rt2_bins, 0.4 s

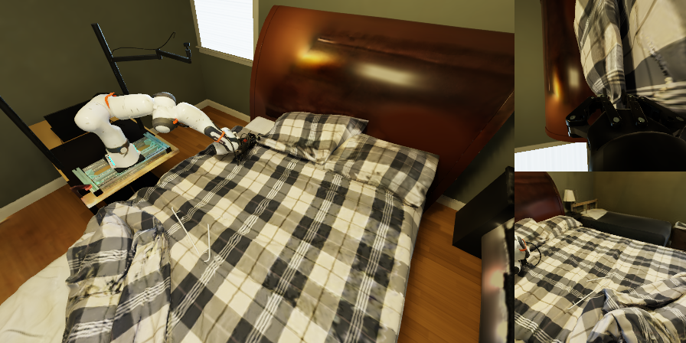R 457 734 88, 34 92 -18, -6 -17 -98, 33. Camera 1244 -251 1053, -44 54 -72, 78 63 0

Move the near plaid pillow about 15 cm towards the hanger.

0 131 117 153 114 130 132 254
